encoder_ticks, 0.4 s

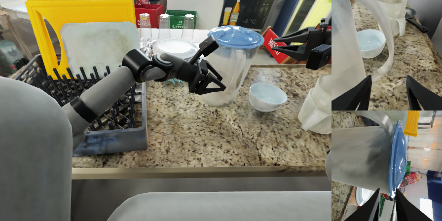R joints 11 84 35 -113 8 -50 -29, 512 -257 257, 57 78 -26, 15 21 97, 19. L joints -30 33 -33 -122 32 33 -49, 468 -108 157, -4 -94 -34, -100 4 1, 44. Torso joints 628. Base. Camera 63 60 447, 71 -1 -71, -1 -100 1
2170,2999,2444,763,2134,1476,1719,19,1707,2421,1669,664,2408,2427,1485,44,628,0,0,2048

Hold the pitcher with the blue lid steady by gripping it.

2164,2996,2428,761,2121,1477,1733,20,1707,2421,1669,664,2407,2425,1482,45,628,0,0,2048
